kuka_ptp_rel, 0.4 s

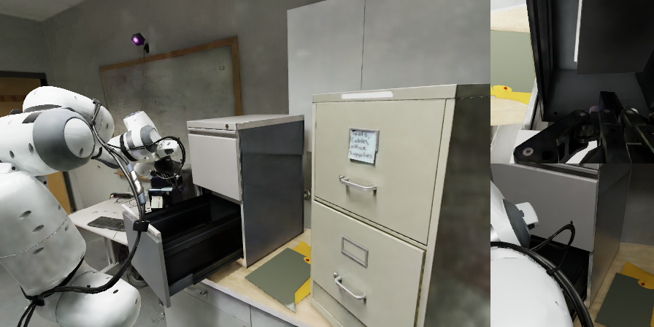R joints 10 -17 20 -127 -14 129 50, 497 236 424, 41 -9 -91, 22 97 0, 0. Camera -184 -539 760, 81 53 -24, 54 -84 -5

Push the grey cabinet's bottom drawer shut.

PTP_REL {A1 3.06, A2 -6.03, A3 1.05, A4 -4.68, A5 2.16, A6 -1.52, A7 2.09}
